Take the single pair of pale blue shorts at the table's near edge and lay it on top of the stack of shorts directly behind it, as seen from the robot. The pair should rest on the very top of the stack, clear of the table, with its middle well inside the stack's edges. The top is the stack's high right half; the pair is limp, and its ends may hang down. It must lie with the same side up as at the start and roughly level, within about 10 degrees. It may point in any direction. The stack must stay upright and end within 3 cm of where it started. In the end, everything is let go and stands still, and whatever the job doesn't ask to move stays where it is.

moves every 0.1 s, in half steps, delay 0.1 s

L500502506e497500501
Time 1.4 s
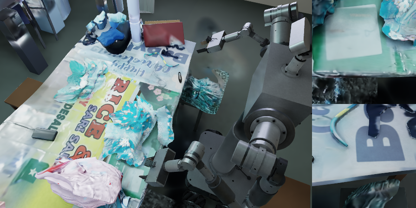C556 R575745534428562531540500592078e710722475 L490745328447582522536498593078e594739280

L501508528503502497500e488504504
L505512554509502492500e476506509
L508514577511502491500e464508513
L512516597512502489500e454510518
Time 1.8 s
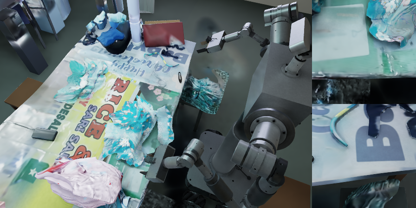C556 R575745534428562531540500592078e710722475 L491747337451583527536491593078e590739281

L519518612511504485500e441510524
L526518623512504483500e433510528
L534520630510502482500e430508531
L544522633506504481500e422504537
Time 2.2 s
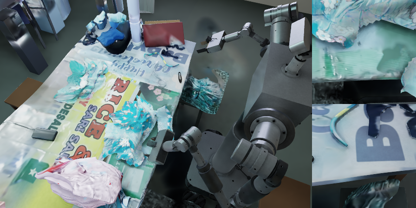C556 R575745534428562531540500592078e710722475 L497751363462586535534478591078e577741286

L548520626504502482500e420500543
L553522619499500483500e417496546
L556524610495498484500e414490549
L553524594492494487500e417486552
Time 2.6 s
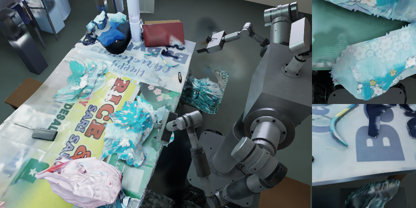C556 R575745534428562531540500592078e710722475 L507756385473589536530472591078e563741294

L548526577488492492500e421480553
L542528563485490495500e423476554
L533528551484488499500e429472554
L521526539482486504500e431468553
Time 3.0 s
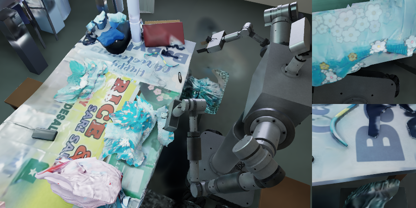C556 R575745534428562531540500592078e710722475 L517762400478594525520479596078e547737304

L512524527483484507500e439468549
L502522520484484509500e444466547
L494518511485484512500e452466541
L487514506487484513500e460470537
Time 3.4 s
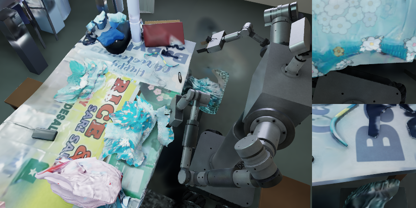C556 R575745534428562531540500592078e710722475 L520768405471595510508492599078e534730314

L484512503492484512500e468472532
L485508501494488511500e475478523
L487504500495492509500e483482520
L489502501496494507500e489490513
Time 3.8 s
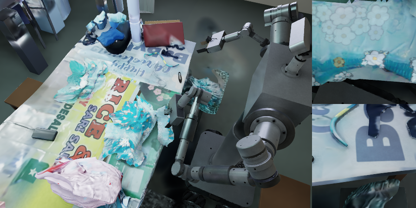C556 R575745534428562531540500592078e710722475 L517770406464593501497498600078e528725320

L496500501e497496508
hold
hold
hold
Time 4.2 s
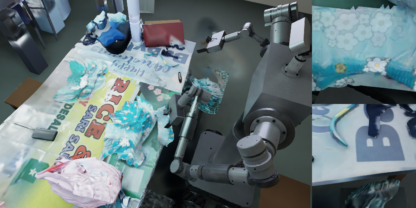C556 R575745534428562531540500592078e710722475 L516770405462592499495499600078e527724321

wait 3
L497512503501500496469
L494524504500500494469
L492528504500500494487
L492526506500500494500
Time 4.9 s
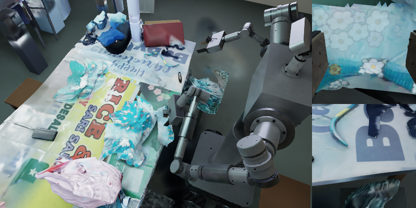C556 R575745534428562531540500592078e710722475 L516774407464593499495499600050e527724321

L492526504500500494500
L494526504501498492500
L494526504500498494500
L492524504499500496500
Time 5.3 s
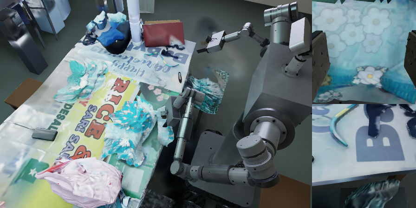C556 R575745534428562531540500592078e710722475 L514779408469595499494499600049e527724320

L497516503
L499514502
L500516500
L500516500
